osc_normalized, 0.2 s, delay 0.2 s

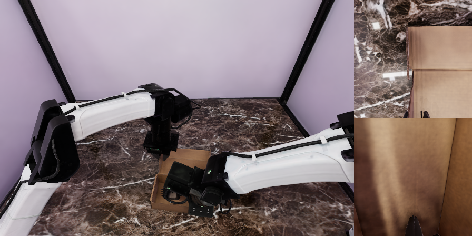R 188 -56 16, 39 5 -92, 92 -12 38, 0. L 301 57 71, 0 4 -100, -12 -99 -4, 9. Camera -87 1 580, 76 0 -65, 0 -100 -1

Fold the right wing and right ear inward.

[0.001, -0.003, 0.000, 0.000, 0.000, 0.000, 1.00, -0.002, -0.002, -0.001, 0.000, 0.000, 0.000, 0.87]
